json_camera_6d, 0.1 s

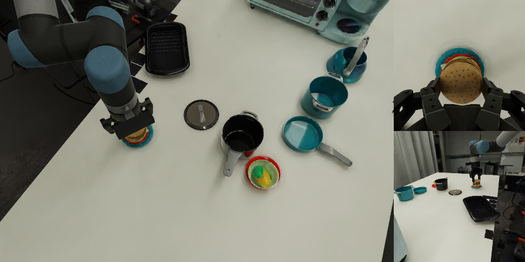R -184 -17 749, -6 35 93, -86 45 -23, 58. Camera 730, -1 -45 -89
{"arm": {"position": [-0.184, -0.017, 0.749], "rotation": [0.502, 0.819, -0.277, -0.863, 0.452, -0.226], "gripper": 0.058}}

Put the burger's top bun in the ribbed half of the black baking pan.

{"arm": {"position": [-0.180, -0.046, 0.737], "rotation": [0.502, 0.818, -0.281, -0.863, 0.451, -0.228], "gripper": 0.050}}
